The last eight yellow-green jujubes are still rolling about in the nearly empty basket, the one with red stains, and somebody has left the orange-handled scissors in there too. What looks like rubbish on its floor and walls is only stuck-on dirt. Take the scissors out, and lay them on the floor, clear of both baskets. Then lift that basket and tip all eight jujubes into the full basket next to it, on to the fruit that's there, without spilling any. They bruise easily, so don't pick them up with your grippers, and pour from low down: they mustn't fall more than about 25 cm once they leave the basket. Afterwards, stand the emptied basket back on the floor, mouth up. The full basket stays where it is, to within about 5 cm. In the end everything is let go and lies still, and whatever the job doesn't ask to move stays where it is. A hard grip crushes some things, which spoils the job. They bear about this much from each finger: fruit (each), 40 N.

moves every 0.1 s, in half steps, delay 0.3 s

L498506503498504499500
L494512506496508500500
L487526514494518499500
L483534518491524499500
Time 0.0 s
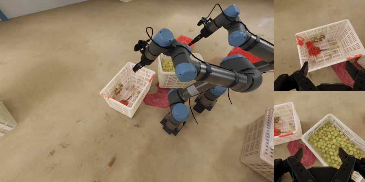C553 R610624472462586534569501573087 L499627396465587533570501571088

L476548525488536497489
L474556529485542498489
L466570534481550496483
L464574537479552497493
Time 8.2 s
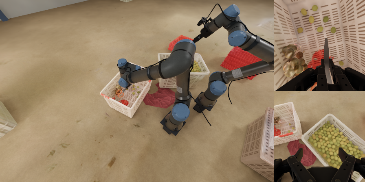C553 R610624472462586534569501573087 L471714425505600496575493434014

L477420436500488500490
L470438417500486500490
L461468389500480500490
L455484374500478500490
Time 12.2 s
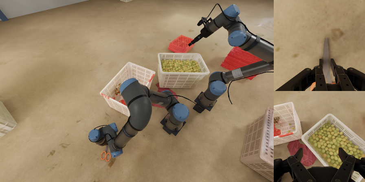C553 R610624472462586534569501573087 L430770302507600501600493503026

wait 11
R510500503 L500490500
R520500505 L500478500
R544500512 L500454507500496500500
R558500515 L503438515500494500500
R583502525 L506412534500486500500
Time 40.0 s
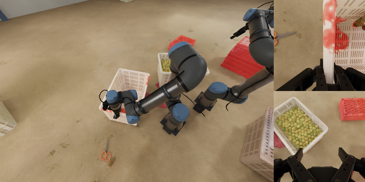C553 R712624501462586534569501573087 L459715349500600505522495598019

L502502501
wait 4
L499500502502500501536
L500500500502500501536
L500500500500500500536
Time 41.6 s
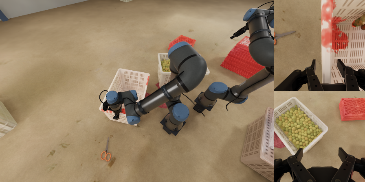C553 R712624501462586534569501573087 L460716349501600506522494597054

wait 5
L500488500
L500476500
L499448497
L498428496
L497402494
L497390494
L498394492
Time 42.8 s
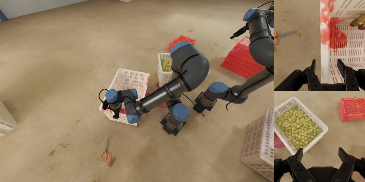C553 R712624501462586534569501573087 L460710349501600506522494597054

L497406494
L499434495
L498452496
L499480497
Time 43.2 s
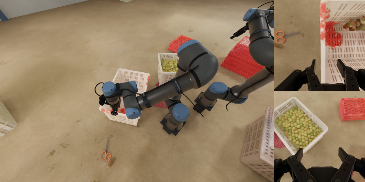C553 R712624501462586534569501573087 L459691348501600506522494597054

L498490499
hold
hold
hold
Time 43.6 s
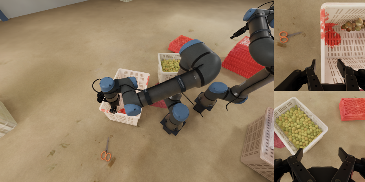C553 R712624501462586534569501573087 L459683347501600506522494597054

hold
hold
hold
hold
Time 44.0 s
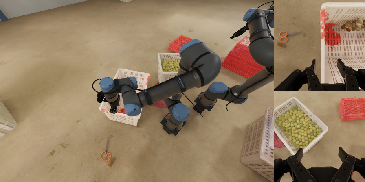C553 R712624501462586534569501573087 L459683347501600506522494597054

hold
hold
hold
hold
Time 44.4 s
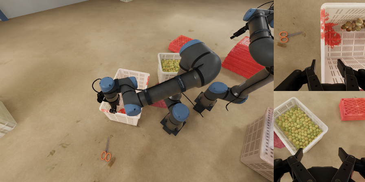C553 R712624501462586534569501573087 L459683347501600506522494597054

hold
hold
hold
hold
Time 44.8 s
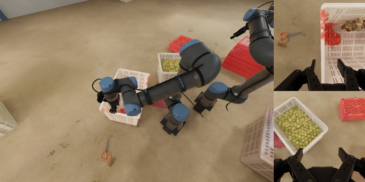C553 R712624501462586534569501573087 L459683347501600506522494597054

done
